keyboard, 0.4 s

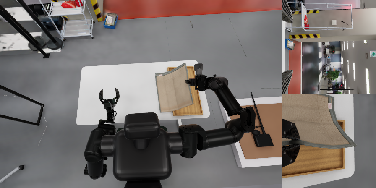R 374 1044 507, -2 87 49, 100 0 4, 9. L -272 1031 459, -13 -4 99, 99 3 14, 94. Camera 1255, -1 93 36, 100 1 0

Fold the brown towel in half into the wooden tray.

R> d54 r1 w2 x9
